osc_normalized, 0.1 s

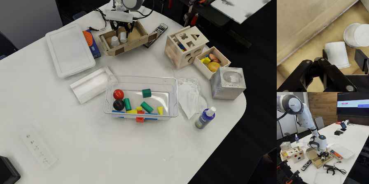R 571 -85 44, 19 15 -97, 60 -80 -1, 53. Camera 1058 588 941, -31 -34 -89, -74 67 0

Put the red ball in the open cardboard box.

[0.039, 0.040, 0.165, -0.008, -0.020, 0.011, -0.22]
